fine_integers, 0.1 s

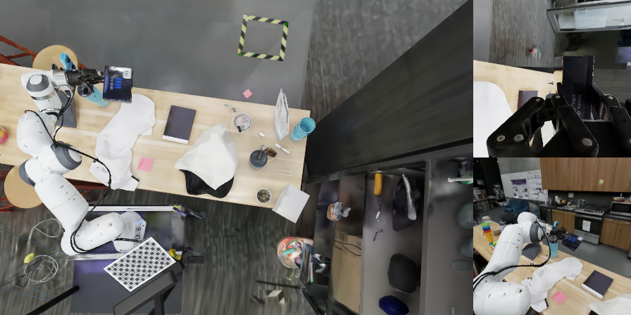R 760 38 241, 19 -94 -28, -2 -29 96, 38. Camera 158 -611 1397, 14 0 -99, -4 -100 -1
76050,3838,24066,18530,1163,1948,3770

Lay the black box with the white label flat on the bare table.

71971,16574,25785,18262,3396,3574,8
